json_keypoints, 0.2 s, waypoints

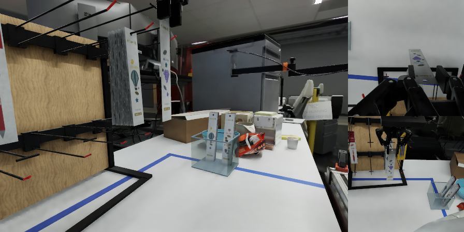R 364 137 395, 0 0 -100, -9 100 0, 33. Camera 191 398 267, 54 -83 -13, -84 -54 -2
{"arm": {"points": [364.1, 136.8, 514.8, 366.8, 110.9, 394.7, 362.0, 163.4, 394.9]}}

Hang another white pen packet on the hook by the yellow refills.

{"arm": {"points": [367.4, 136.6, 515.4, 368.4, 126.9, 395.4, 366.5, 146.9, 395.4]}}
